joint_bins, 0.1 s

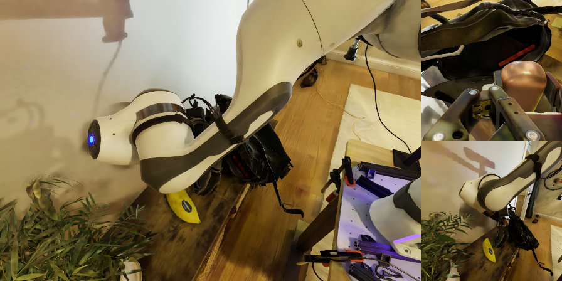R joints 8 41 20 -88 -41 85 16, 549 90 290, -30 -67 -68, -49 72 -49, 49. Camera 369 430 782, 31 -58 -76, -88 -47 0

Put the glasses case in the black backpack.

129 129 127 130 127 126 127 29
